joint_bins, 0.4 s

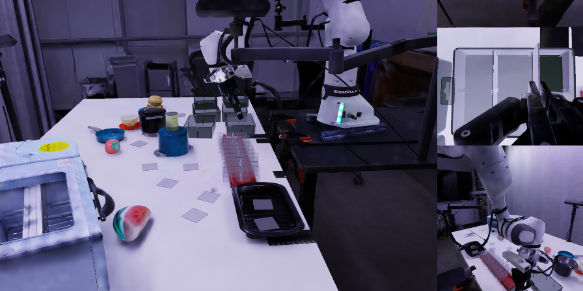R joints -4 18 -10 -143 -5 141 -10, 347 -113 74, -38 -2 -92, -1 100 -2, 7. Camera 500 1313 534, -4 -92 -38, -100 5 0

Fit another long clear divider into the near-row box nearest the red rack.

128 128 128 128 128 129 128 0
